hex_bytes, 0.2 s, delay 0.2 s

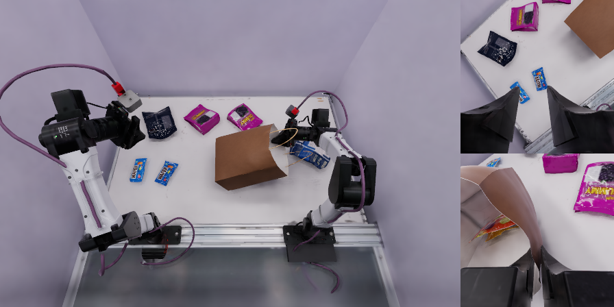R 190 804 522, -90 33 29, 40 31 86, 7. L -283 574 402, 44 61 66, 76 13 -63, 44. Camera 969, 0 87 49, 100 -1 0

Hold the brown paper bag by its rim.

88C7CB8418077867B7FFF85590986877784E83F933
